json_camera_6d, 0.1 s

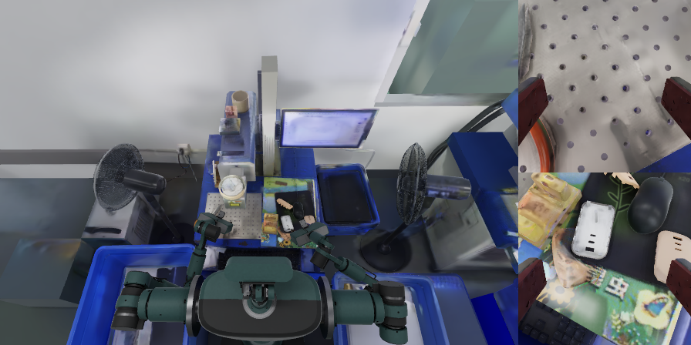R 195 267 1325, -23 -3 97, 92 -34 21, 70. L -180 246 1414, 25 8 97, 89 36 -26, 66. Camera 1490, -2 -55 -83
{"right": {"position": [0.195, 0.267, 1.325], "rotation": [-0.322, -0.941, -0.104, 0.917, -0.337, 0.212], "gripper": 0.070}, "left": {"position": [-0.180, 0.246, 1.414], "rotation": [0.373, -0.928, -0.017, 0.894, 0.364, -0.259], "gripper": 0.066}}

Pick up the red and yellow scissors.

{"right": {"position": [0.194, 0.270, 1.323], "rotation": [-0.330, -0.937, -0.113, 0.913, -0.347, 0.214], "gripper": 0.070}, "left": {"position": [-0.231, 0.226, 1.428], "rotation": [0.462, -0.886, 0.027, 0.847, 0.432, -0.309], "gripper": 0.066}}
